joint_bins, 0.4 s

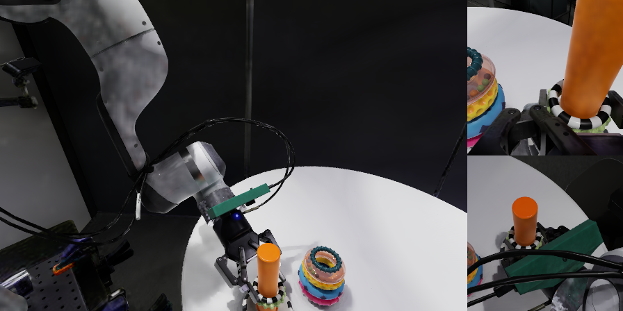R joints -1 33 -15 -129 -82 123 -22, 432 -328 86, -13 -90 -42, -99 14 0, 64. Camera 196 -486 533, 60 65 -47, 73 -69 -1

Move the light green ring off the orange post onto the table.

132 78 125 110 137 115 94 133
